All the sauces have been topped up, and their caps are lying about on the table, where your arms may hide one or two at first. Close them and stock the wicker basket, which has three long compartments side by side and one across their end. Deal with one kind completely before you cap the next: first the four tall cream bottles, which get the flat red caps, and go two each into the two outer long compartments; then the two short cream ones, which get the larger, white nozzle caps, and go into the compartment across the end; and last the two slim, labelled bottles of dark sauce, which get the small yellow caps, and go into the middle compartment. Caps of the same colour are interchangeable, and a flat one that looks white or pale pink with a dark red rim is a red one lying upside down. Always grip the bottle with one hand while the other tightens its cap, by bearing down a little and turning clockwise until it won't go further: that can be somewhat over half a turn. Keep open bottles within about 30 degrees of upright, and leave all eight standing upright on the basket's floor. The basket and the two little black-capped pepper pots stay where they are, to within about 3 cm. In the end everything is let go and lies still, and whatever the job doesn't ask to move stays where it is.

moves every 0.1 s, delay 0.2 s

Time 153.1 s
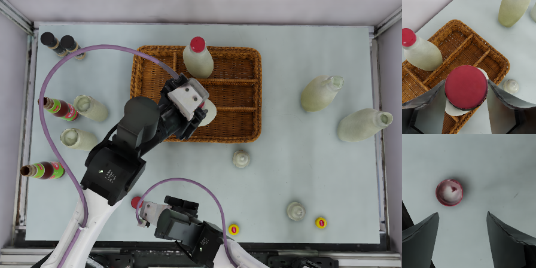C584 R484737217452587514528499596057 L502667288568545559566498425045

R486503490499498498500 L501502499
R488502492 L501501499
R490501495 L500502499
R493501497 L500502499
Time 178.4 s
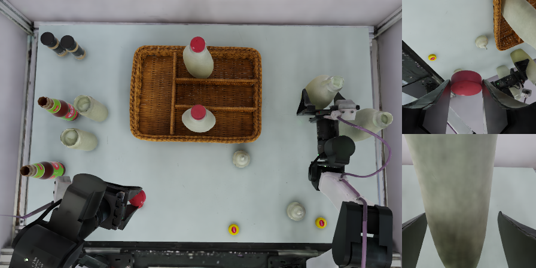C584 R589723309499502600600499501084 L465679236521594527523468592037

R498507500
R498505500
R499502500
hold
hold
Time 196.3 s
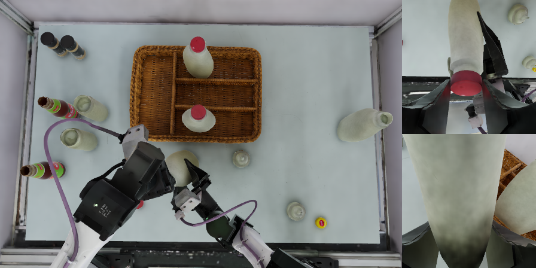C584 R485722253435501576571466561045 L481692244522594524597477500038

R498493500501500503490 L497498502514554519500
R500493501501501503490 L497495504515556518500
R501493502501501503490 L497494504517564520500
R501493503501501503490 L497494505519573522500
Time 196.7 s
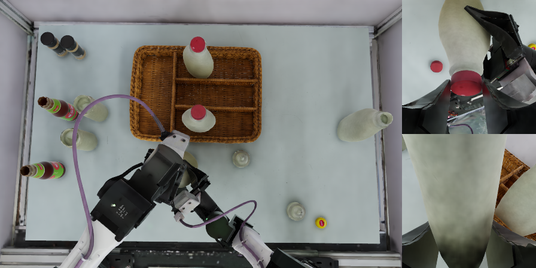C584 R484722253434501575570465562045 L481693243521595523583495444038

R501493503501502503490 L496494506520578524500
R501493503501502503490 L497495505518566520500
R501493503501501503490 L497495504515553516500
R500493502501501503490 L496494504516556517500
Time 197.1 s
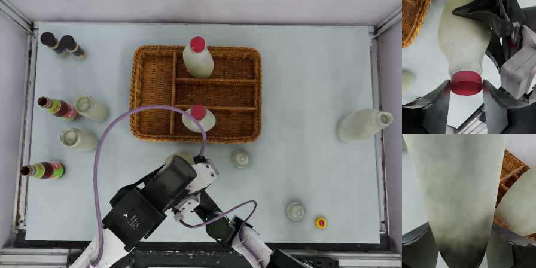C584 R485722253434501575570465562045 L482694242520596522535514408038

R500492502502500504490 L496493504518565519500
R500492502502500504490 L496493504520575521500
R500492502502500504490 L496493504520580523500
R500492501502500503490 L496493502517568520500
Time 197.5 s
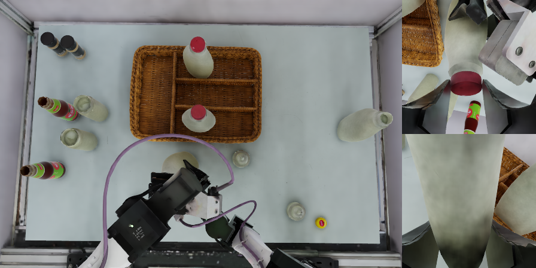C584 R485722253434502575570465562045 L482694242519595523480527406038

R499493501501500503490 L496494500515557517507
R498494500 L498495498510540512500
R498495500 L499495497507526508500
R499495500 L500495497504515505500
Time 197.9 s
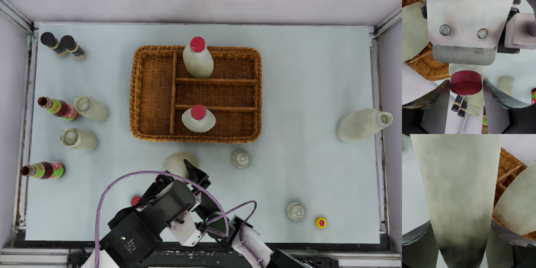C584 R485721253435500576571466561045 L480694243519595525430531436039

R499495500 L500495497503510504500
R499495500 L499495497502507503500
R499496500 L499495497502505502500
R499496500 L498496497501504502500
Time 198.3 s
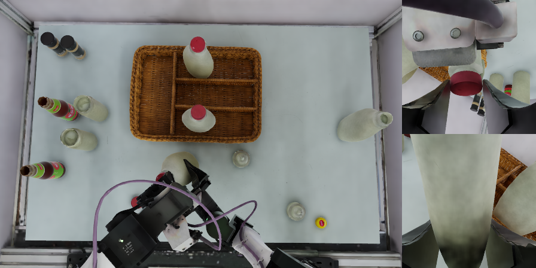C584 R485721253435500576572467561045 L481694243518595525424530442039

R499496500 L498496497
R499497500 L498497497
R499498500 L498498498
L498498498
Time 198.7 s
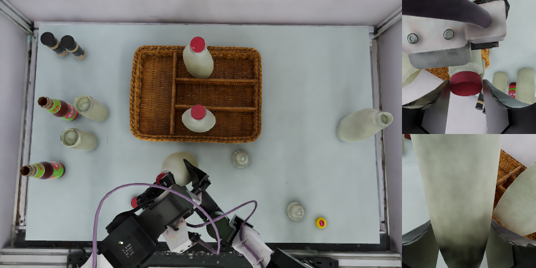C584 R485721253435499576572467562045 L481693243518595526422530445039

L499498499
L499498499
hold
hold
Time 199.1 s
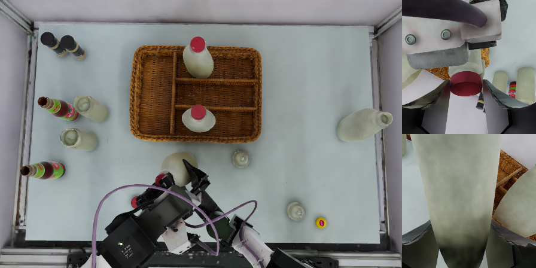C584 R484720253434499575571467562045 L480693243518595526421529446039

hold
R502500501
R502501501
R502501501
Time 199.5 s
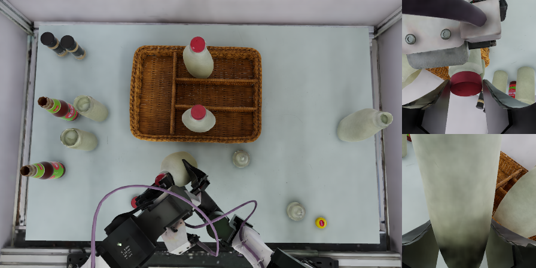C584 R484720253434498575571467562045 L480692243518595526421529446039

R502502501
R502502500
R501502500 L500501500500499499517
R501502500 L500501500500499499517
R501502500 L500501500500499499514
R501504500
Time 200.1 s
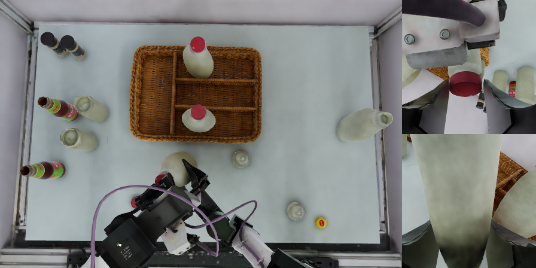C584 R484719253434497575571467562045 L480692242517595525421529446054

R501506500 L502500501
R501506500 L502500501
R501506500 L501500501
R501506500 L499491499
R501506500 L497481496
R500506500 L497476494
R500506500 L498472492
